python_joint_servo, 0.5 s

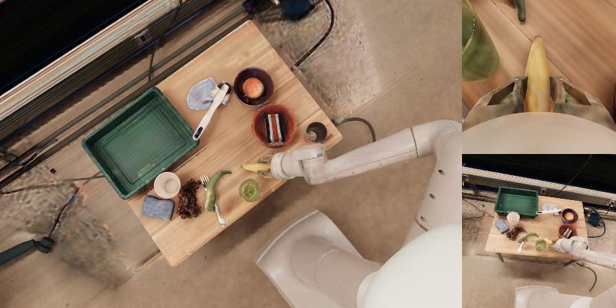R joints -46 58 76 116 -80 32 27, 412 -46 17, 40 42 -81, 72 -69 0, 42. Camera 398 120 1348, 9 -8 -99, -63 -78 1
arm.servo_j([-0.798, 1.007, 1.335, 2.025, -1.398, 0.560, 0.468])
arm.gripper.move(0.042)

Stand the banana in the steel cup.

arm.servo_j([-0.795, 0.921, 1.341, 2.037, -1.286, 0.546, 0.419])
arm.gripper.move(0.000)
